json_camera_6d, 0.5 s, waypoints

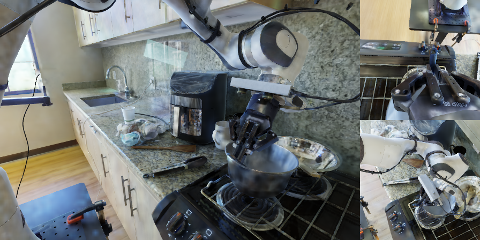R 151 93 455, -46 88 -8, -65 -28 71, 15. Camera 420, -1 -95 -33
{"arm": {"position": [0.151, 0.093, 0.455], "rotation": [-0.602, -0.378, -0.703, -0.649, -0.280, 0.707], "gripper": 0.015}}

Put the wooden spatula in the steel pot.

{"arm": {"position": [0.155, 0.092, 0.455], "rotation": [-0.598, -0.417, -0.684, -0.650, -0.247, 0.719], "gripper": 0.032}}
